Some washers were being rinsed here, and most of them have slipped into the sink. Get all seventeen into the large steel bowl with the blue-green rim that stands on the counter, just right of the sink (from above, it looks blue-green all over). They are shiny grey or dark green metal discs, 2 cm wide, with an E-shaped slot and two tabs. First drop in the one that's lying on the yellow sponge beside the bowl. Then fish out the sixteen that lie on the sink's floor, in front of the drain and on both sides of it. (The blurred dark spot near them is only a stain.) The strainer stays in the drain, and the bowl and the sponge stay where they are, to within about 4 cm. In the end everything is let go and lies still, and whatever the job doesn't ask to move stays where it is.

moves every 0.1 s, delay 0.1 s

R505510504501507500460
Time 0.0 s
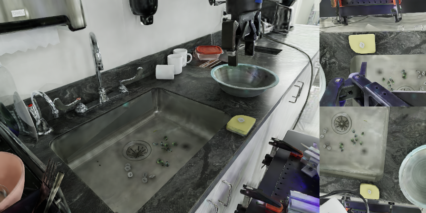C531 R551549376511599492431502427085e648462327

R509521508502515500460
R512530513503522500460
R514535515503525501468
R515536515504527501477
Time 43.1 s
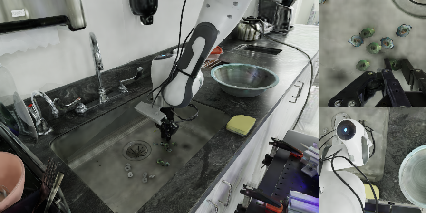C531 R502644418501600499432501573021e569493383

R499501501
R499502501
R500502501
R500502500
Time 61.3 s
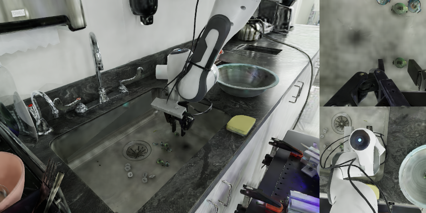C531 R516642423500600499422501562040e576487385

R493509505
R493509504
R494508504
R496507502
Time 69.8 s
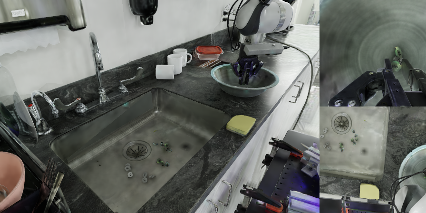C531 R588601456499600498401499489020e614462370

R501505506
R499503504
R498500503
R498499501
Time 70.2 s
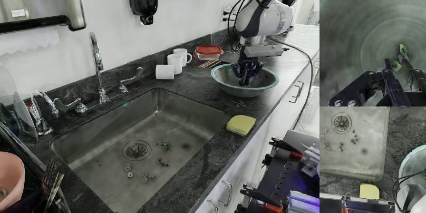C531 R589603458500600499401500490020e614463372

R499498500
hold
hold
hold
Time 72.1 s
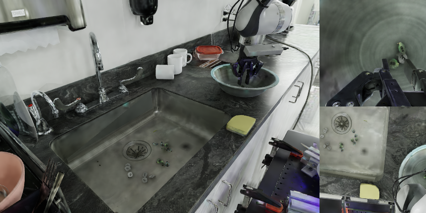C531 R589602458500600499401500488032e614462370

R463441473501494500500
R452439465501494500500
R453452462501494500500
R457467464501494499500
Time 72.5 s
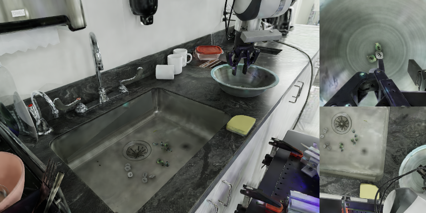C531 R578586452499600499402499482039e618459360

R463483466501494499500
R466492468501494499500
R465498469500494499500
R464500469500494499500
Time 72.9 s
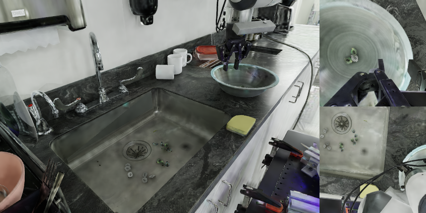C531 R565579441500600499404500473039e619457352

R463502470500494500500
R462504470500494500500
R462507469500494500500
R461509469500494501500
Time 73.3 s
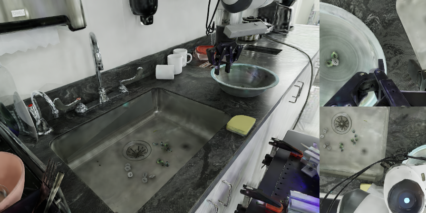C531 R554579432501600499406501465039e618457350

R460513470500494501500
R459516471500494502500
R457520473500495502500
R456523474500495502500
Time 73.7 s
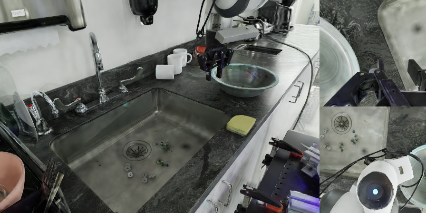C531 R546581424502600500409502458039e617458350

R456526475500495502500
R455527475500495502500
R455528476499495502500
R455528477499495502500
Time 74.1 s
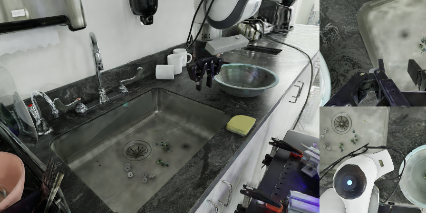C531 R536586415502600500413502451039e613458352

R455529479500494502500
R455530480500494502500
R455532480500494502500
R456534480500494501500
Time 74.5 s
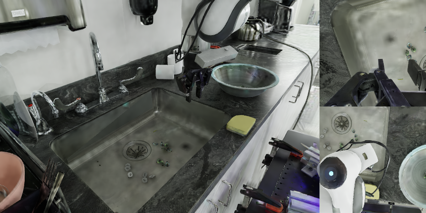C531 R525593406501600499418501443039e606460356

R457535480500494501500
R457536480500494501500
R457538480500494501500
R458539481500494501500
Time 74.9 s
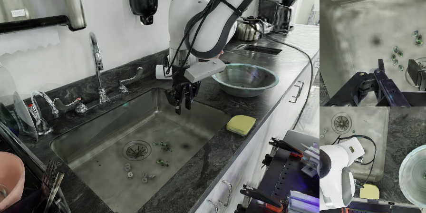C531 R517600400501600499422501438039e599463360

R458541481500494501500
R459542481500494501500
R460544481500494502500
R462546482500494502500
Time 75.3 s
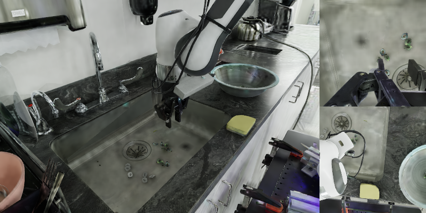C531 R507610393502600499428501431039e589468365

R464548483500494502500
R466550484500494501500
R470553488500494501500
R475553491501495501500
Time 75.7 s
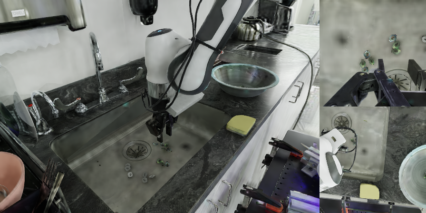C531 R500620388501600499433500426039e581474368

R481544496501496501500
R486541499
R489536502
R491533503
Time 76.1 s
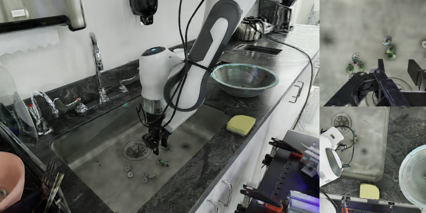C531 R497631386502600498437500423039e573481371

R492530502
R492527501
R492524501
R493522501
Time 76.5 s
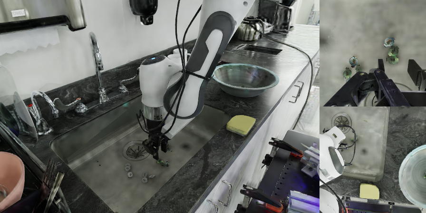C531 R496637386502600498437499422039e570485373

R493519501
R494519501
R494519501
R494519501
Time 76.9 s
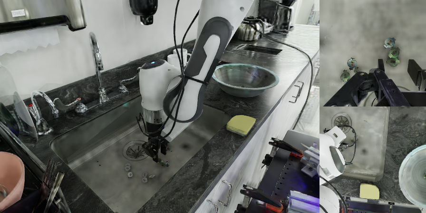C531 R496639386502600498437499422039e569487373

R494517500
R494514500
R494512501
R495511501
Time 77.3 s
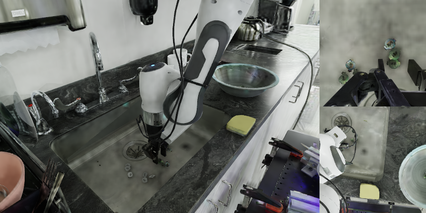C531 R496641386502600498437499422039e567488373

R495511501
R496511501
R496510500
R497507500
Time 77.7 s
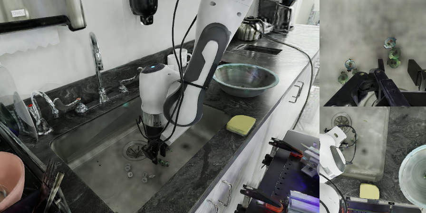C531 R495642387501600499437500423039e567489373

R498504500
hold
R500498501
R500498501
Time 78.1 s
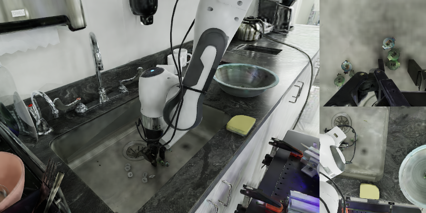C531 R494644386500600500436500423039e565490373

R501498500
R502498500
R502498500
R502498500
R502498500
R502498500
R502498500
R502498500
R502498500
R502498500
R502498500
R502498499
R502499499
R502499499
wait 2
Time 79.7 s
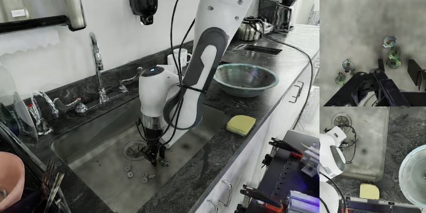C531 R495644387500600500436500423039e565490373

hold
hold
R499500499500500500460
R499500499500500500460
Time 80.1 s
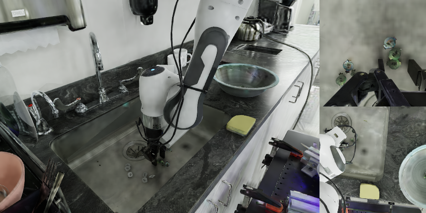C531 R495644387500600500436500423038e566490373

R499500499500500500464
R499500499500500500473
R499500499500500500480
R499500500500500500480
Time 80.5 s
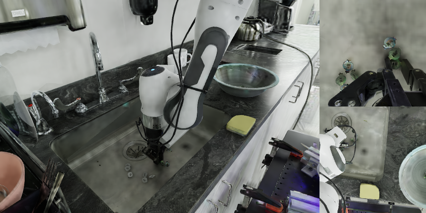C531 R495644387500600500436500423020e566490373

R500500500500500500480
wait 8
R500485500
R500470500
R508449505
R517432510500499500490
R531426519499498499490
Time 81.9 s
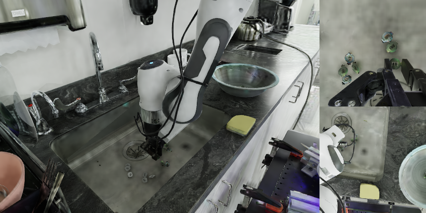C531 R494636387500600501436500423020e570485372

R542426524499497499490
R550431528498497499490
R554436529498497500490
R556442529498496500490
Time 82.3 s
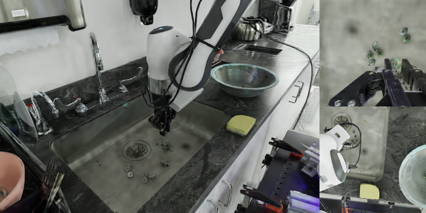C531 R503615397501600501438501422020e584472369

R557445529498496501490
R557448530498496501490
R557449531498496501490
R550457527498496501490
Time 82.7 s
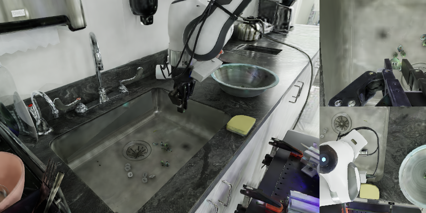C531 R520600408502600501440502420020e599463362

R542464524499496502490
R535471520498496502490
R532475519498496502490
R531478520498496502490
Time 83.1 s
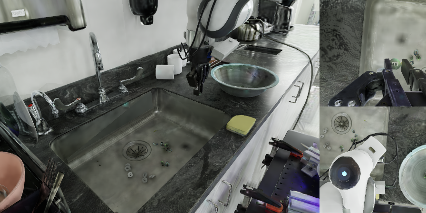C531 R534589418503600501442503418020e610459355

R531479521498496503490
R531480522498497503490
R531481523498497503490
R531482523498496503490
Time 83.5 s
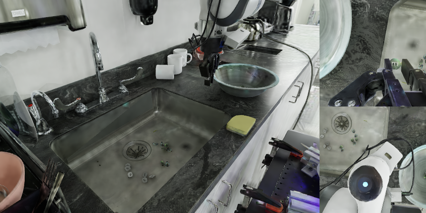C531 R546583426503600502445503417020e615458351

R531484524498496503490
R532487525498496503490
R532489526498496503490
R533493526498496503490
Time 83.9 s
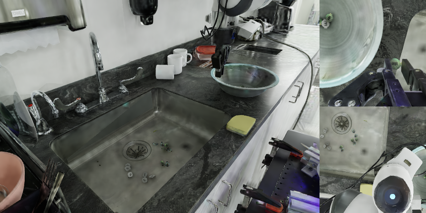C531 R557579434503600501447502415020e618457350

R533496527498496503490
R532501528499496502490
R532505528499495502490
R530512528499495502490
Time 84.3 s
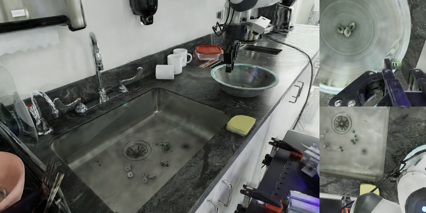C531 R568579441502600500449501414020e620457351

R529519529500495502490
R525529529500495501490
R522536530501495501490
R516541527501495501490
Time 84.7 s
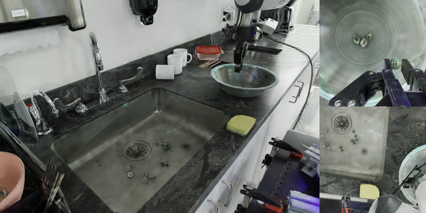C531 R577582446501600499451500413020e620458354

R512540524501496501490
R508536521501496501490
R503525517501497502490
R501521515501497502490
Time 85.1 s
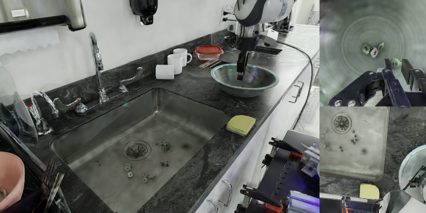C531 R582593450502600498454499411020e617459361

R499517514502498502490
R498516514502498502490
R498516513502498502490
R499516513501498502490
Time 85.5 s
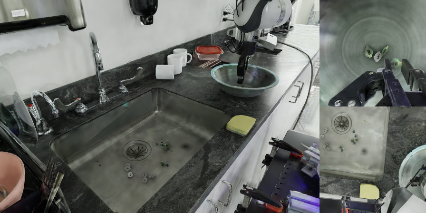C531 R583597451502600498455500411020e616460365

R499516512501498502490
R500515513501499503490
R499514513502499503490
R498511512502499503490
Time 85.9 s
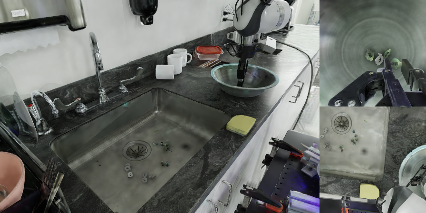C531 R584600452502600498456499410020e615461367

R497509511502499503490
R496507510501499503490
R496505510
R496505510
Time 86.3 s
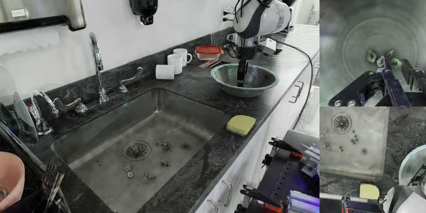C531 R584601452502600498456500410020e614461368

R496504510
R497504509
R498503508
R498502506
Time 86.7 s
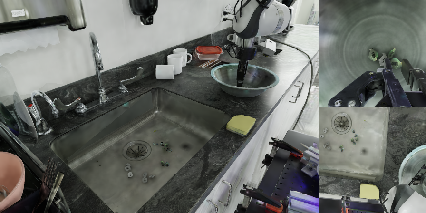C531 R583602454500600499457499410020e614462369

R498501503
hold
hold
hold
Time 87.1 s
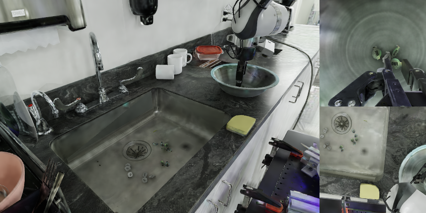C531 R583603455500600499457499410020e613462370

R499499498
R499499498
R499499498
R500499498
R500499498
R500499499
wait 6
R500494499500501500520
R500489499500501500520
R493466493500500500520
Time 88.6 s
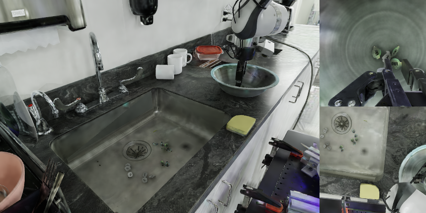C531 R583602455500600500457500410028e614461369

R487445486500499499512
R473435474500498499500
R463433465
R462449462500498498500
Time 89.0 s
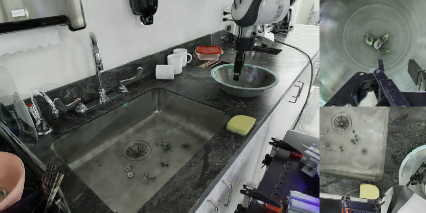C531 R577590452498600499459498409040e616459362

R465466462500498497500
R470484465500498497500
R473495466500498496500
R473502467500499496500
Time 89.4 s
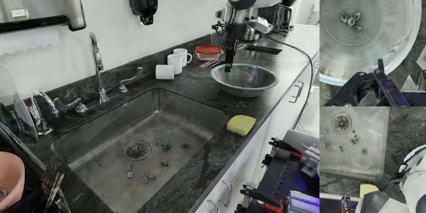C531 R564579441497600500462498407040e620457352

R471505467500499497500
R470507468500499497500
R469508469501499498500
R468511470501499498500
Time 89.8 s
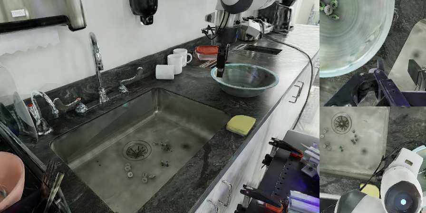C531 R554580431499600499465498406040e619457350

R467514471
R466518472501499499500
R465521473
R465524474500499499500
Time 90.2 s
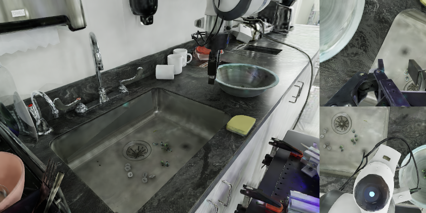C531 R544582422500600499468499405040e617457349

R465526475500499499500
R464527476
R463528476500499500500
R463529477
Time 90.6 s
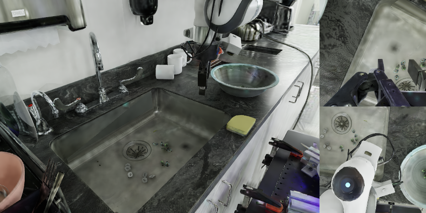C531 R534589412500600499471499404040e612458352

R462529478500499500500
R462530479500499499500
R462531480501498499500
R462533480
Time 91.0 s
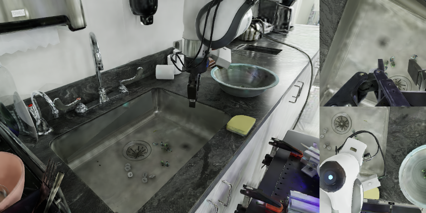C531 R524596403499600499474498404040e605460355

R463534481501498499500
R463536481
R463537481501498499500
R464538482
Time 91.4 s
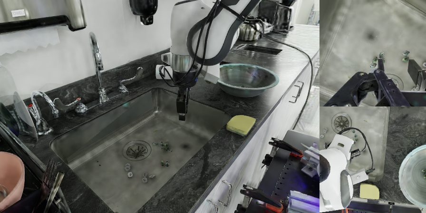C531 R516603397499600499476499403040e598463359

R464540481501498499500
R465541482501498499500
R466542482501497499500
R467545484
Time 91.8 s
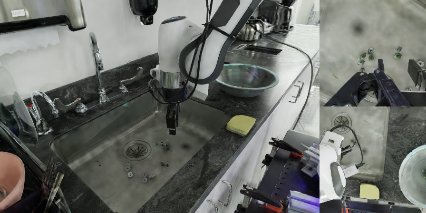C531 R507614389500600499480499402040e587469364

R469547486501498500500
R474550490501498500500
R478551494
R484541498
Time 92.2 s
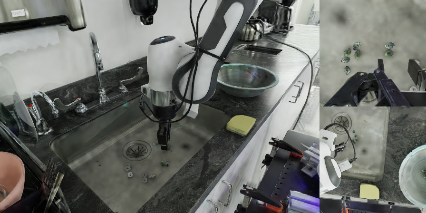C531 R501624384500600499482499402040e579475367

R488537501
R491532503
R493529504
R494527504
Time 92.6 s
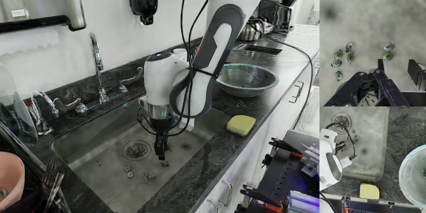C531 R499633383500600498483499402040e572481369

R495524503
R495521502
R495519502
R495516502
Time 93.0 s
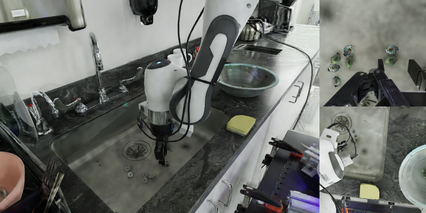C531 R499638383500600499483499402040e570484370

R495515502
R495516502
R496516502
R496514501
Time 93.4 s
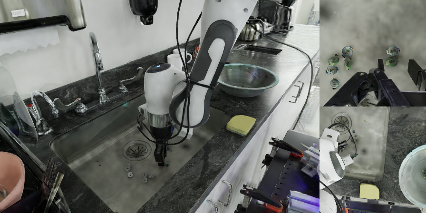C531 R499641384500600499483499402040e568486371

R496511501
R496509501
R496507502
R497507502
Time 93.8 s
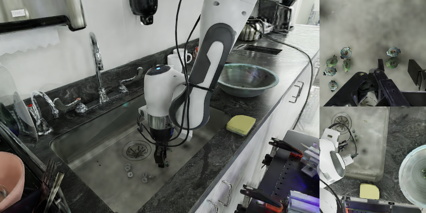C531 R498642383500600499483499402040e567487371

R497507501
R498506501
R499503500
hold
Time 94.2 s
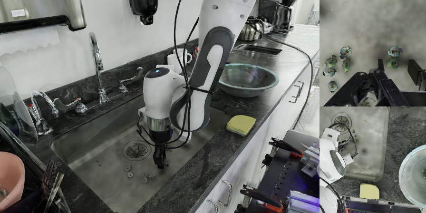C531 R498644384500600500482500402040e566488371

hold
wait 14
R502500499
hold
hold
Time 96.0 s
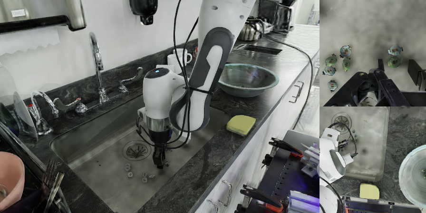C531 R498644384500600500482500402040e566488371

hold
hold
hold
hold
R500500501500499500460
